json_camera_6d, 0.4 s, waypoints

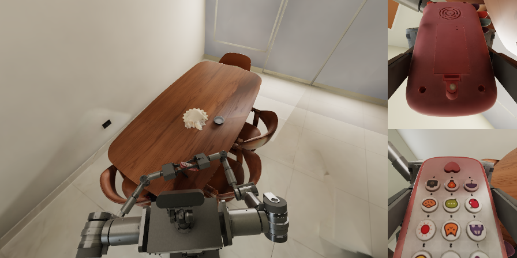R -49 275 1216, -95 25 -18, -25 -31 92, 67. L -79 284 1211, 95 -26 19, -26 -30 92, 66. Camera 1295, -3 -62 -78
{"right": {"position": [-0.049, 0.275, 1.216], "rotation": [-0.178, -0.915, -0.361, -0.252, -0.312, 0.916], "gripper": 0.067}, "left": {"position": [-0.079, 0.284, 1.211], "rotation": [0.180, 0.918, 0.352, -0.264, -0.300, 0.917], "gripper": 0.066}}

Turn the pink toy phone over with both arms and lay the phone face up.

{"right": {"position": [-0.049, 0.274, 1.216], "rotation": [-0.172, -0.905, -0.388, -0.257, -0.339, 0.905], "gripper": 0.061}, "left": {"position": [-0.079, 0.284, 1.211], "rotation": [0.176, 0.908, 0.380, -0.268, -0.327, 0.906], "gripper": 0.062}}
